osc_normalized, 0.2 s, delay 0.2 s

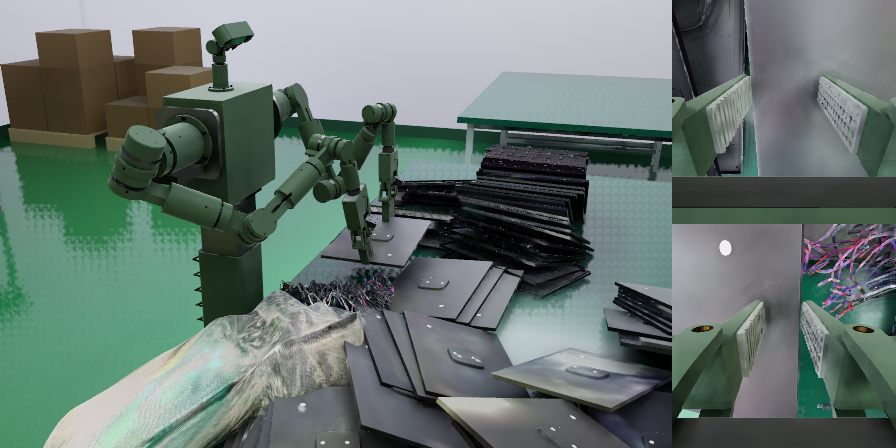R 407 58 113, 10 29 -95, 0 -96 -29, 30. L 374 395 115, 6 -10 -99, 1 -99 10, 54. Camera 944 -1676 871, -32 88 -34, 94 34 0

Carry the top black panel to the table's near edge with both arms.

[-0.031, -0.006, -0.026, 0.000, 0.000, 0.000, 0.35, -0.037, -0.004, -0.032, 0.000, 0.000, 0.000, -0.22]
